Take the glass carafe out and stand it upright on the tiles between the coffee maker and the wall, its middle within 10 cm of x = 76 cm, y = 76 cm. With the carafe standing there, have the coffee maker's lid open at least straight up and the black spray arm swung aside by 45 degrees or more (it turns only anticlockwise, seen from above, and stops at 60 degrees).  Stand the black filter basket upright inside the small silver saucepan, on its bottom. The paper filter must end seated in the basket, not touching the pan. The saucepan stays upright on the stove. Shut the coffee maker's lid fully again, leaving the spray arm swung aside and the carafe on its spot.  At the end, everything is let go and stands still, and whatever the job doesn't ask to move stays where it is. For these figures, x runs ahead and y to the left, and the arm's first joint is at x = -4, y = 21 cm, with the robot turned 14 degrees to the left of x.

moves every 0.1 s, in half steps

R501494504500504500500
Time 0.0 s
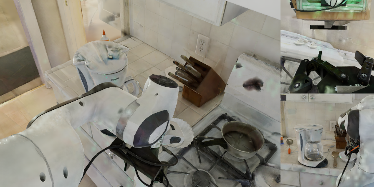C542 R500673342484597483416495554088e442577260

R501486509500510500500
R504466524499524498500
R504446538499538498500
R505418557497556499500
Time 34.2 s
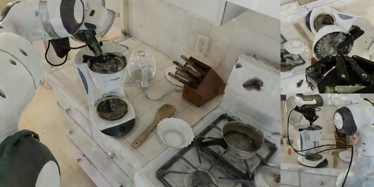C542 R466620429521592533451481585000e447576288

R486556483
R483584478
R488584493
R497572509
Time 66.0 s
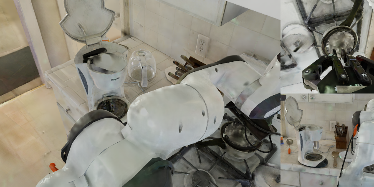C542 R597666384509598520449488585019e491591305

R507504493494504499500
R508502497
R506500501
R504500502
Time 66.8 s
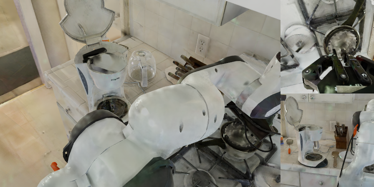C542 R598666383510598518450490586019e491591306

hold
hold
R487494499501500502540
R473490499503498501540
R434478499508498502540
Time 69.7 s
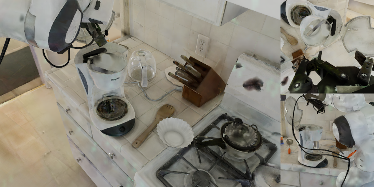C542 R464590425507572569448444564088e432578269

R393412617515502490500
R404434643510492479500
R414452665506482469500
R431474676501474463500
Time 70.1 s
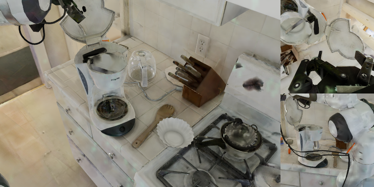C542 R448581442517568571438452561088e436577282

R458484640501476477500
R465486626499474484500
R479486594498480489500
R475496595497476485500
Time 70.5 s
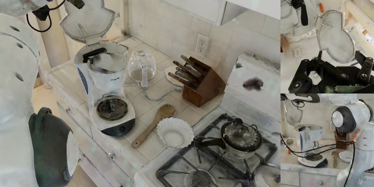C542 R445580458521566572426462556088e451579301

R468508599493470483500
R478524585493470486500
R491536572493474490500
R510532539496484498500
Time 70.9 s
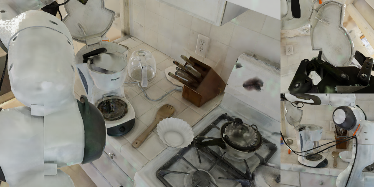C542 R445584470519567572419469550088e460584314

R518522509498492501500
R517506469505504511500
R519502436506512520500
R529506408511520527500
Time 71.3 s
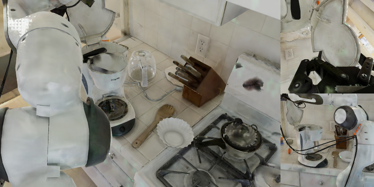C542 R449584469513568573424459551088e460583311

R536514390513526530500
R538534389518522526500
R547540402520522518500
R573546394529522521500
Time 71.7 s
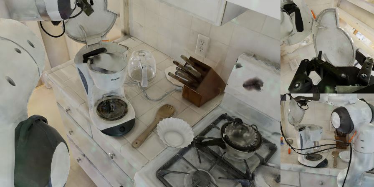C542 R451584457503564577437441551088e447577293

R589554386533520531500
R600566376537516540500
R597560383528510544477
R584548392518506544477
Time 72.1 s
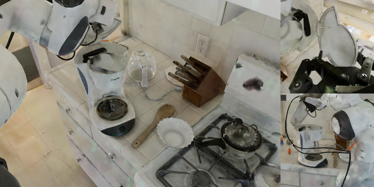C542 R462589444492552585456421544081e439576278

R563530408509500545470
R542516420502494545480
R532536430500492536489
R531558435502494528500
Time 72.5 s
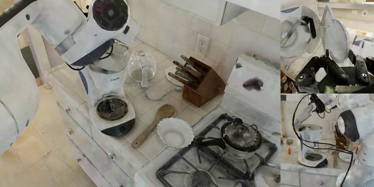C542 R470591435479547586475413542056e441576271

R529584439504496519500
R527600440505498514500
R524606443505502511500
R518604444507504510500
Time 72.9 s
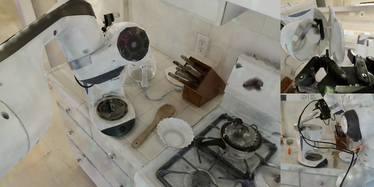C542 R475603429473544586482410541055e443576268

R515592448507504507500
R515582451509506506500
R516570453509508503500
R518562452509508503500
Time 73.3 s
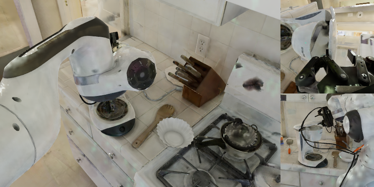C542 R476613425471540587487408538055e443576265

R522546446507508500500
R525534441506508498500
R528520435505508497500
R527512430505506497500
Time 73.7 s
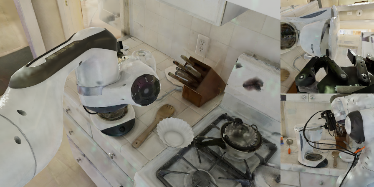C542 R480617420472538588489408537055e442577261

R536506410503504498500
R543504393
R543506396
R535510406
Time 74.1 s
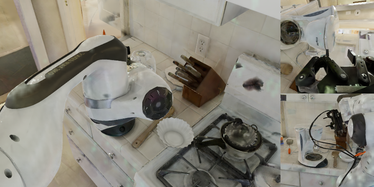C542 R486614410472537589489407535055e440579255

R517516433
R506520455
R501524470
R501524477
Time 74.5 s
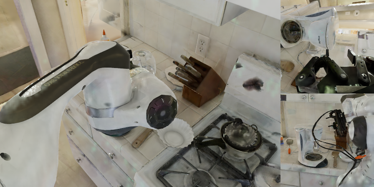C542 R487613405472536589489407534055e438580251

R503524479
R504522481
R504518481
R503512486
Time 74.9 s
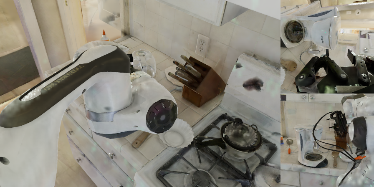C542 R488616403473537589489407536055e438581250

R499506491
hold
hold
R501498504
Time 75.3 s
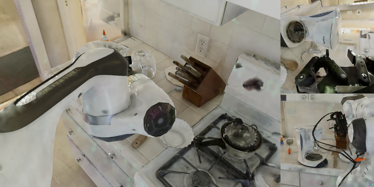C542 R487617402474538589488407536055e436581249

R503498505
R503498505
R503498505
R503498505
R503498505
R503498505
R503498505
R503498505
R503498505
R503498505
R502498503
hold
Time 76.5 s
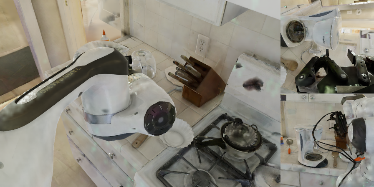C542 R487616403474538589488407536055e436581249

hold
hold
hold
hold
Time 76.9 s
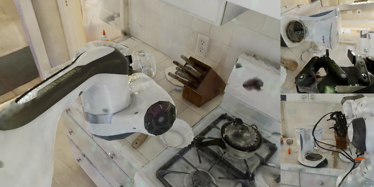C542 R487616403474538589488407536055e436581250

hold
hold
hold
hold
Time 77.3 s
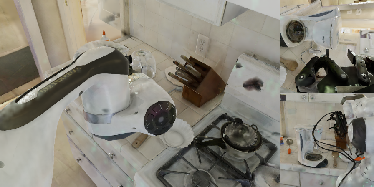C542 R487616403474538589488407536055e436581250

done
